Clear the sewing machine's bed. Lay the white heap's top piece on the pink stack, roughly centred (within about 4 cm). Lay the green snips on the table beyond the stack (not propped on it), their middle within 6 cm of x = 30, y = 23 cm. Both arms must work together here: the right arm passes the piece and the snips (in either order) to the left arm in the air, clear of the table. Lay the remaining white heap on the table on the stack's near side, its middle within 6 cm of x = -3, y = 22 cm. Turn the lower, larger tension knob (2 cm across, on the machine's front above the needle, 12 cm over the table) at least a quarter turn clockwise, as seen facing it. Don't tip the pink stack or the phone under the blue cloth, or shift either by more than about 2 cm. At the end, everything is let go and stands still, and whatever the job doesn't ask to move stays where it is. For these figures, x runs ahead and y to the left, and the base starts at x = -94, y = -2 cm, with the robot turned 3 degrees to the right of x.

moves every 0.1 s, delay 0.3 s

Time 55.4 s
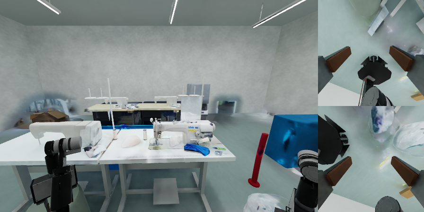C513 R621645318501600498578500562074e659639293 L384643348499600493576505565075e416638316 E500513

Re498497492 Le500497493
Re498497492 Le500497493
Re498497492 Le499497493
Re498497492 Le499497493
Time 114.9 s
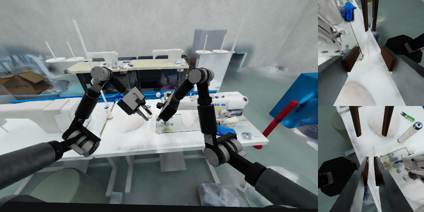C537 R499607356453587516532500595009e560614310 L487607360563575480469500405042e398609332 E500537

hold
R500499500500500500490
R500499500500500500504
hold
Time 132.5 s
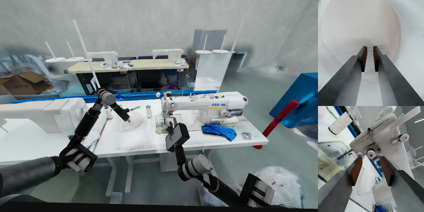C537 R521624371494500600550413503034e598661276 L443647393526594522569498427007e391630320 E500537

hold
hold
hold
hold
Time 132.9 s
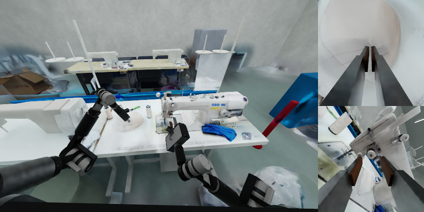C537 R521624371494500600550413503034e598661276 L443648393526594522569498427004e391630320 E500537

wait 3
L500494500
L500489500
L499484501
L497481502500501500500
L491488505499510503508
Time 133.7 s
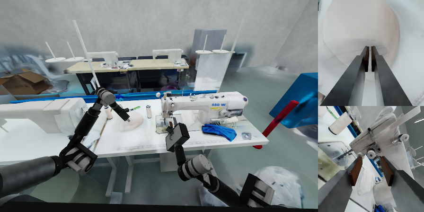C537 R521624371494500600550413503034e598661276 L443645393526594522569498427004e391628321 E500537

L485495508498519506508
L482498509498520507512
L481499509498520507509
L480500510498520507512
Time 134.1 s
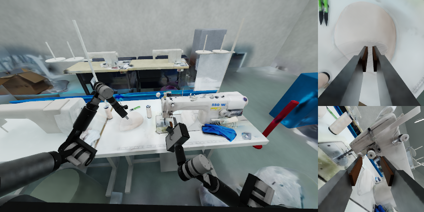C537 R521624371494500600550413503034e598661276 L440641395525595516557499418011e389622326 E500537

L480500510498519507509
L480500509498519507512
L481500510498520507509
L482503509498519507510e501481508
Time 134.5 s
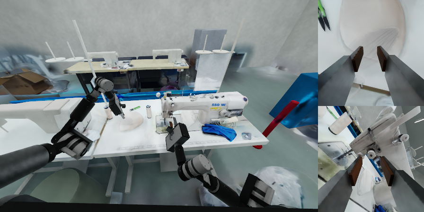C537 R521624371494500600550413503034e598661276 L431641399518598507528501404029e384611331 E500537

L483504508498518506508e503485506
L487509506499515504500
L489514505500512503500
L492513503500508502500
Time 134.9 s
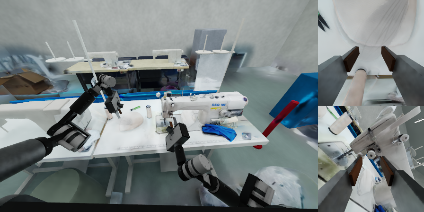C537 R521624371494500600550413503034e598661276 L423642403509600500498500400045e382603334 E500537

L495510502500505502500
L497505501500503501500
hold
hold
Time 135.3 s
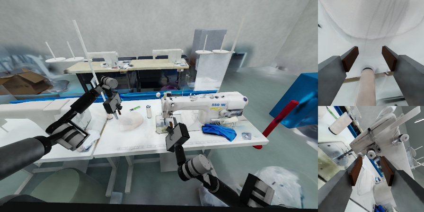C537 R521624371494500600550413503034e598661276 L420647404505600499485500401045e381602335 E500537

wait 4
L500501500
L500502500
L499502500
L499502500
L500503500
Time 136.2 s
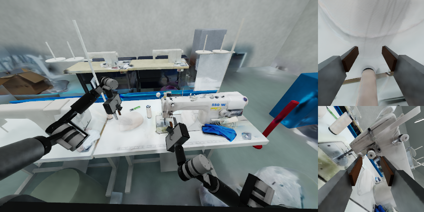C537 R521624371494500600550413503034e598661276 L420648404505600499484500401045e381602335 E500537

L500502499
L499502499
L499502500
L500502500e505505499
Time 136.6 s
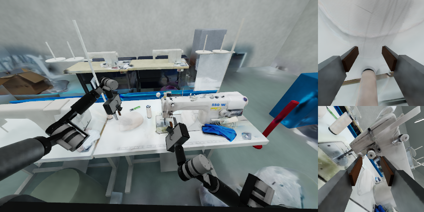C537 R521624371494500600550413503034e598661276 L420649404505600499484500401045e381603334 E500537

L500503500e505505498
L501503500
L499502500
L499502500
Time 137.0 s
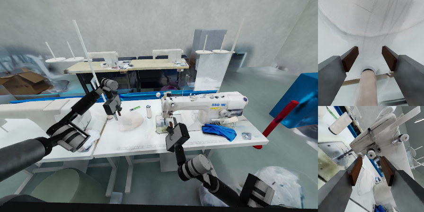C537 R521624371494500600550413503034e598661276 L419650404505600499484500401045e382604334 E500537

L500502500
L500502500
L499503500
L499503500
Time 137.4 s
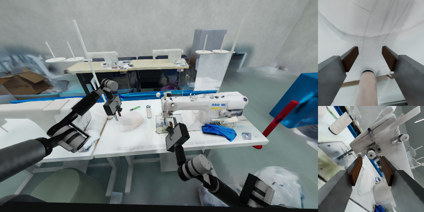C537 R521624371494500600550413503034e598661276 L419651404505600499484500401045e382605334 E500537

L500502500
L500502500
L500502500
L500502500
